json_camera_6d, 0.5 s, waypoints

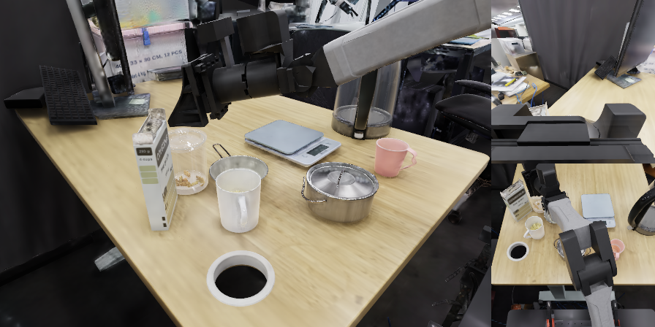R -118 -83 561, -95 8 32, 24 -48 84, 47. Camera 348, -2 -87 -49
{"arm": {"position": [-0.118, -0.083, 0.561], "rotation": [-0.217, -0.875, -0.432, 0.244, -0.477, 0.844], "gripper": 0.047}}

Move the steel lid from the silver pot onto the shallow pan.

{"arm": {"position": [-0.053, -0.103, 0.525], "rotation": [-0.180, -0.954, -0.241, 0.540, -0.301, 0.786], "gripper": 0.046}}
